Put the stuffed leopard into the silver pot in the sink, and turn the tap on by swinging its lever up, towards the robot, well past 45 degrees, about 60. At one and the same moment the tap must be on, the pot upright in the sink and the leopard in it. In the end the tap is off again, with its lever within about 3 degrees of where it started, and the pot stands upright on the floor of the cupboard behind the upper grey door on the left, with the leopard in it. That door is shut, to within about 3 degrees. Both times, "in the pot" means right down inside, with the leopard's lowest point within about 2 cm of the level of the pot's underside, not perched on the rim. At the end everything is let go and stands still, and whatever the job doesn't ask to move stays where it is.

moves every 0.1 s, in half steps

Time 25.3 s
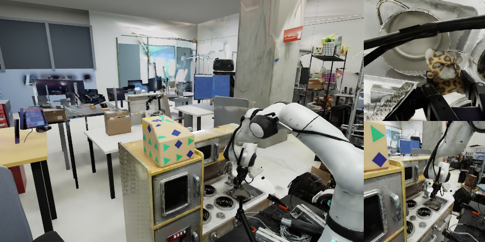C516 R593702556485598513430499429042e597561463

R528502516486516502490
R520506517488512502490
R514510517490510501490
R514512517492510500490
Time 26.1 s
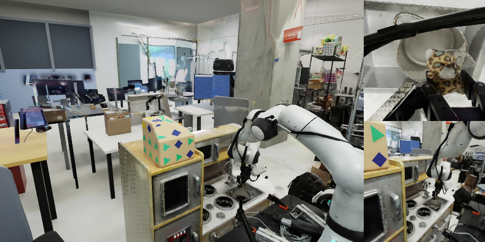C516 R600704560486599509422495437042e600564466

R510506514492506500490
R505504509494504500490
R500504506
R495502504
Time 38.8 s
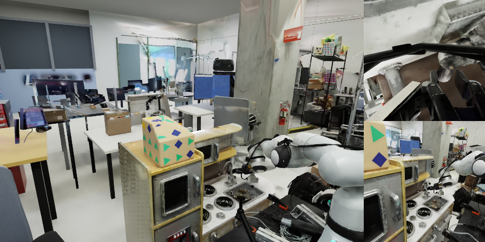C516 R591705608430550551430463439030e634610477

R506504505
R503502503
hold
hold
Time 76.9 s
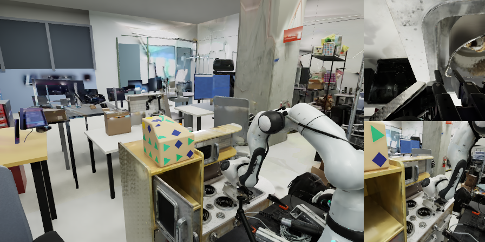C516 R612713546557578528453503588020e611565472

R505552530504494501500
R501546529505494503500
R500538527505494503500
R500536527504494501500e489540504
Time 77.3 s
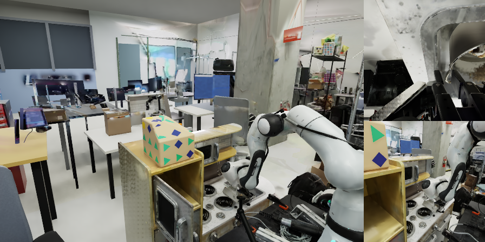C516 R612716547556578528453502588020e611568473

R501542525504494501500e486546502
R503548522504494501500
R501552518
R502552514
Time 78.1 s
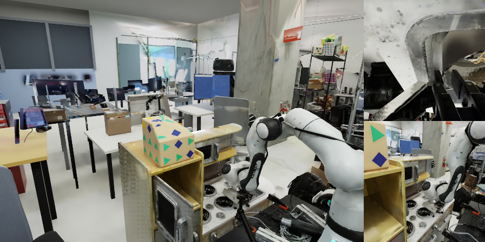C516 R612720550555578530451500587020e610572473

R506522498
R508516498
R507510496
R507506496
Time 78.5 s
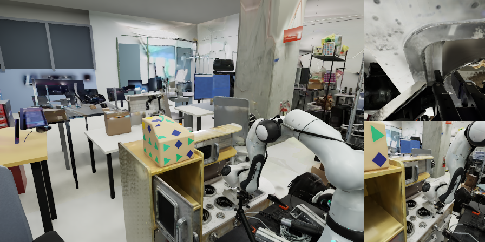C516 R612722550554578531450500587020e610574474

R507506496
R507504496
R507504496
R507504496501502498479
R507504496499502498479
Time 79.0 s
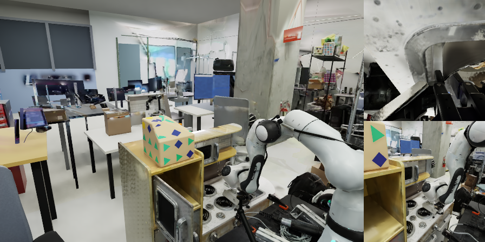C516 R613723550555578531450501587013e609575474

R505502496501502498482
R498496501502502499492
R498496501502502499492
R498496501502502499492
R498496501
R498496501
R498496501
R498496501
R498468501
R498442501
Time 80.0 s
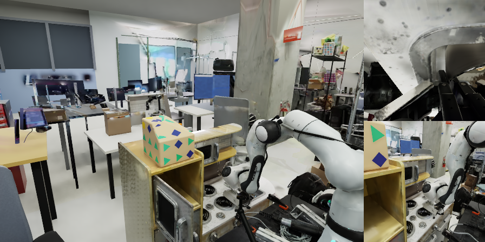C516 R613723550555578531451501587007e609575474

R496408499
R491374499
R486356496
R484350488
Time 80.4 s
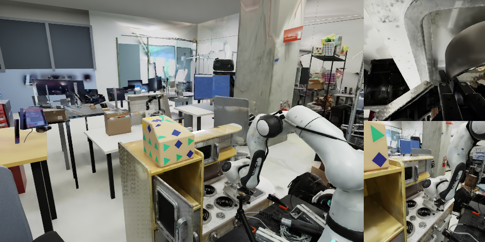C516 R613715551555577531451499587007e610568473

R486382483
R490416480
R494446481
R495464485
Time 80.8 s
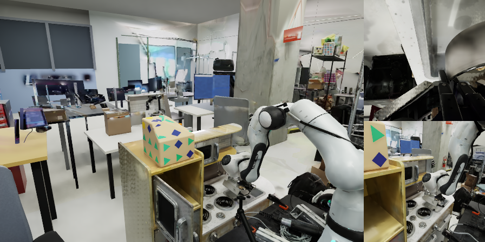C516 R612704549556577531452499588007e610558470

R493470492
R494476500
R495484506
R500494506
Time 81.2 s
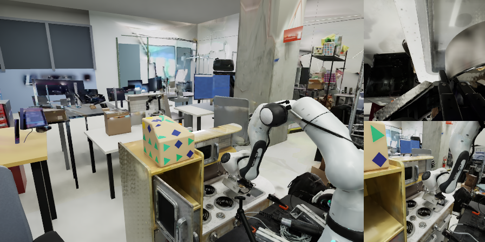C516 R611700548556577531451501587007e610555469

R501502504
R501506504
R501506502
R499506502
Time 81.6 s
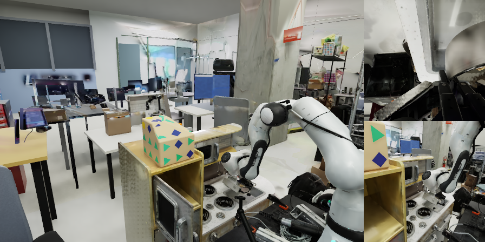C516 R611700548556577531451501587007e611555469

R499506502
R497506503
R497506503
R499504502
R499504504
R499504504
R499504504
R499504504
R499504504
R497502505
R498502507
R499500504
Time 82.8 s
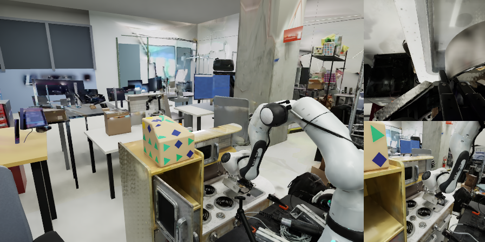C516 R611700548556577531451501587007e611555469

R499500504
hold
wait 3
R489484476499488502492
R475466451497480503492
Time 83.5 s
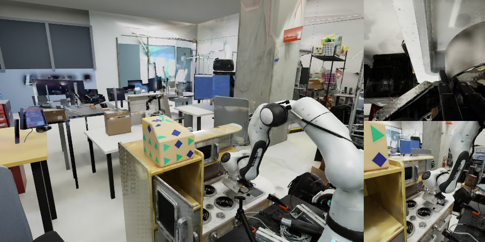C516 R610701549555578531450500587007e611554468

R460440416497466503492
R448412384497456503492
R443392363499452504492
R463406386499466504492
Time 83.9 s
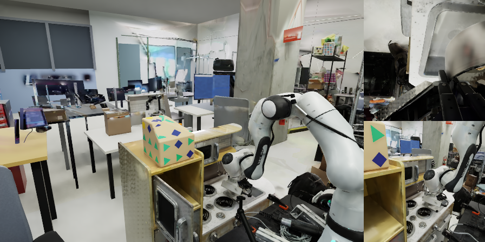C516 R601694538546579540433501574007e609545463

R469404380499466504492
R477414390499466502492
R475420391499466504492
R472422389499466504492
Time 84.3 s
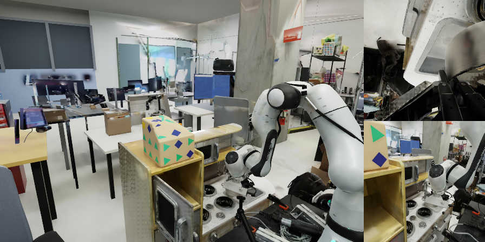C516 R595685526538579547421502561007e610533454

R481436410501476504492
R481438410501474504492
R478440408499472504492
R472438402499468504492
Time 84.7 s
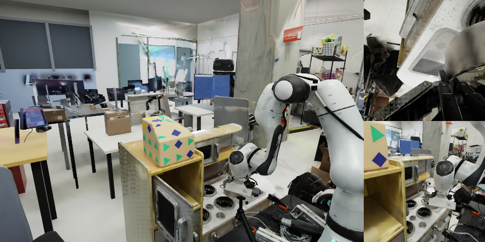C516 R591679515531580551413502549007e611525446

R482446420499476504492
R480444416499474504492
R477444413499470504492
R475444405497466505492
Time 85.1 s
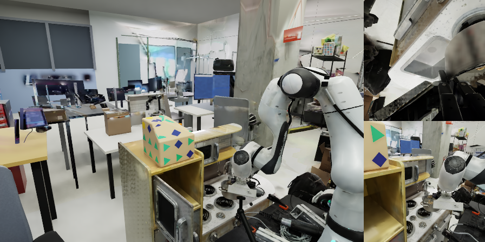C516 R586674506523580554407502536007e613520440

R471444398497462505492
R471442394497460505492
R475444399499462504492
R475444397499462504492
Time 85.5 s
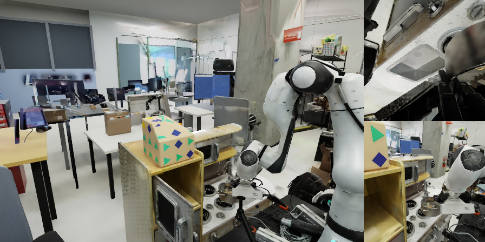C516 R580668494512581557402502518007e616514432

R475446397499460504492
R476450403499462504492
R476452403501460504492
R476452401501460504492
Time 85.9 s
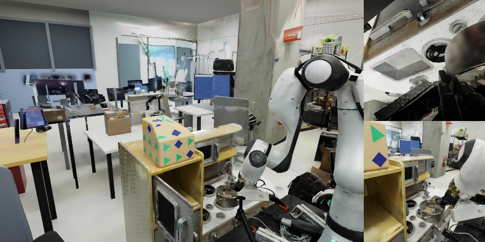C516 R574664484502582558400501502007e619511425

R478454406501462504492
R473454406503464503492
R469454405505464503492
R462454403506462505492
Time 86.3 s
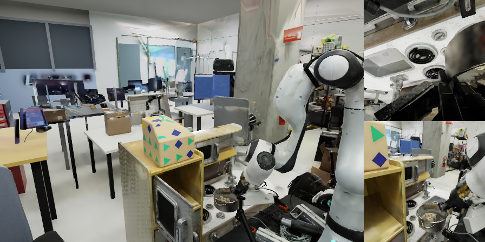C516 R567660471490581558402501482007e622507418

R476464424503470503492
R473466431505474503492
R464468431505476503492
R452466425505474503492
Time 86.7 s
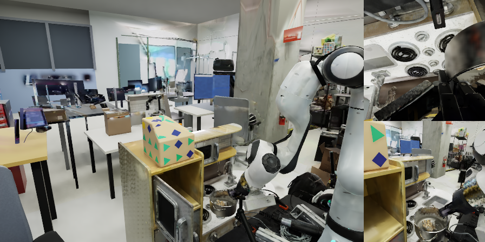C516 R559656462481579558405500469007e624506413

R464472438505480503492
R458472444505486503492
R452474452504490501492
R437474450504490501492
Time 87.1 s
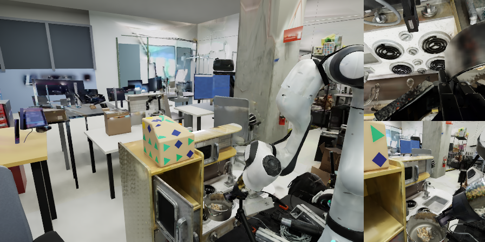C516 R551654455476578557408500461007e623506410

R451478463504492501492
R444484467
R437492473
R425496473502502499492
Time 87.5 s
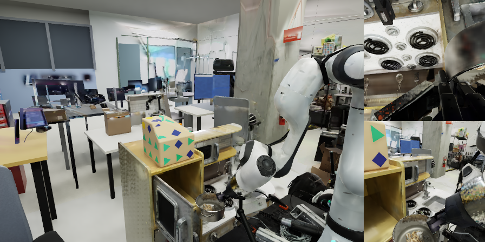C516 R541650450473577558409500459007e621506409

R412502479502504499492
R408510486499508498492
R408514495499510498492
R412518514499514496492
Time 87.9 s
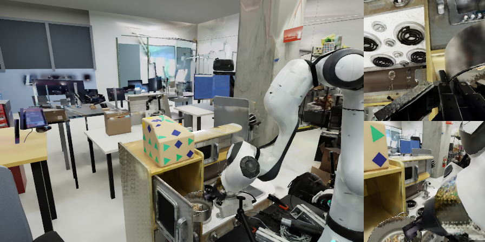C516 R528649449475576560408499462007e614509412

R415522528499518496492
R425524534499518496492
R431528546501522498492
R437530555501524498492
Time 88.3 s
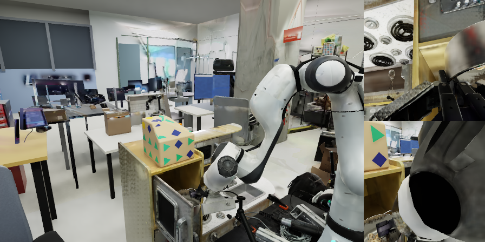C516 R518650455480576562405500470007e607513416

R449528551501522498493
R451528557501522498492
R454526560501524498493
R457524559501522498492
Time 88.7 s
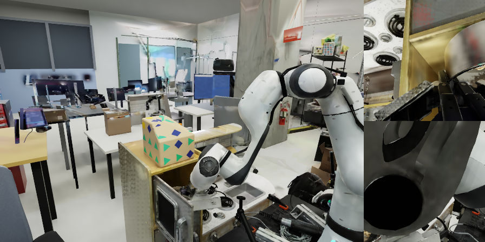C516 R510653465488575565402500482007e598519422

R461526552502518499493
R469526541502514499493
R476524532501512498493
R481522527501510498493
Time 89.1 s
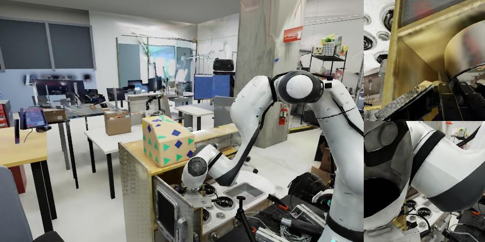C516 R505656472492575566401499489007e594525426

R485516519501508498493
R490512514501506498492
R492512509
R496514507
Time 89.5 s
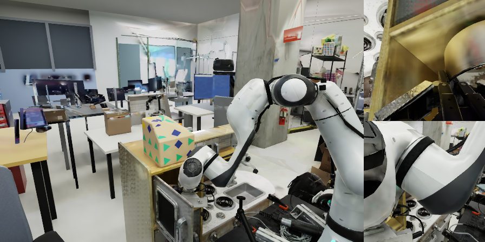C516 R503658474494575566400499491007e591527428

R496516507
R496518507
R497512505
R499508502
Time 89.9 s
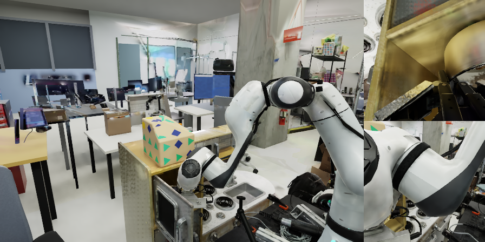C516 R502660476495575566400499492007e590529429

hold
hold
hold
hold
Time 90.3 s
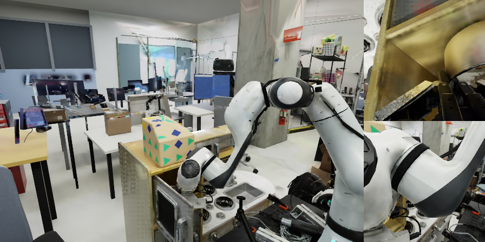C516 R502661476495575566400500492007e589529429

hold
hold
hold
R503502497
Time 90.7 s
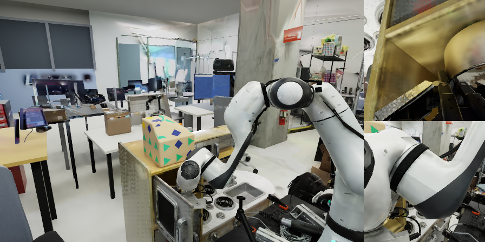C516 R502660476495574567400500492007e589529428

R503502497
R503502497
hold
hold
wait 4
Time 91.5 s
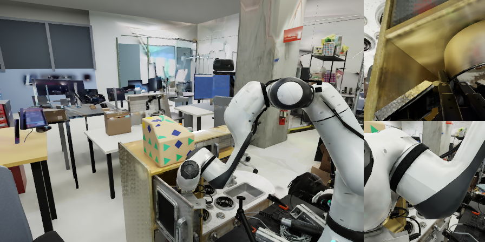C516 R502660476495574567400500492007e589529428

R502502499500500500528
R502502499500500500528
R502500499500500500527
R502500499500500500518
